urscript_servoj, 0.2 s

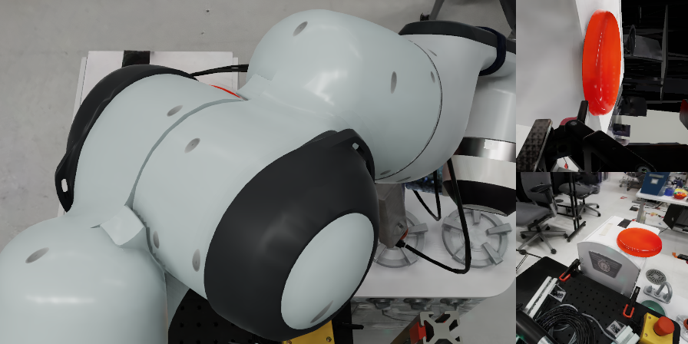R joints -14 42 -37 -108 73 73 -64, 493 -176 76, 29 91 -29, 10 27 96, 88. Camera 91 -146 808, 43 1 -90, 3 -100 0
servoj([-0.2422, 0.7339, -0.6409, -1.8789, 1.2686, 1.2696, -1.1238])
rq_move(0)

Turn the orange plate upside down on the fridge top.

servoj([-0.2342, 0.7221, -0.6507, -1.8979, 1.2773, 1.2991, -1.1274])
rq_move(1)
